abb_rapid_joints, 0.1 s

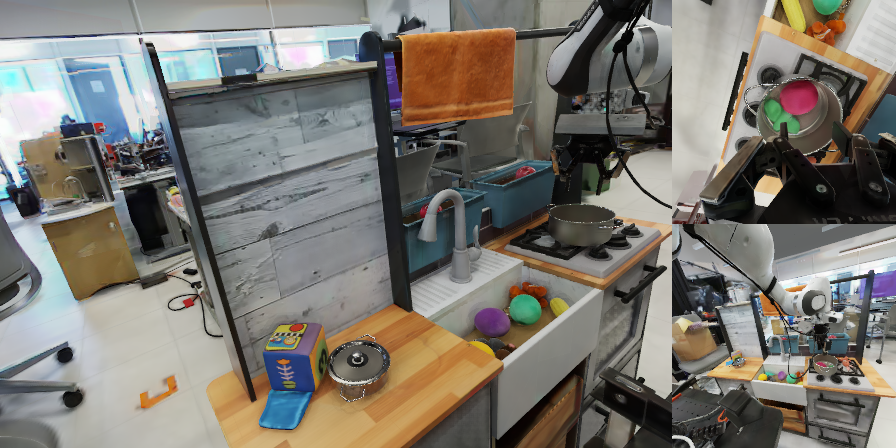R joints -23 61 -10 -70 13 136 27, 668 -387 266, 9 -3 -100, 90 44 6, 55. Camera 245 434 538, 85 -41 -33, -48 -86 -14
MoveAbsJ [-23.2,61.3,-10.5,-70.2,13.1,136.3,27.3], vmax, fine, tool0;
g_MoveTo 54.8;

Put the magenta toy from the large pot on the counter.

MoveAbsJ [-23.2,64.8,-11.1,-66.0,13.3,135.3,31.1], vmax, fine, tool0;
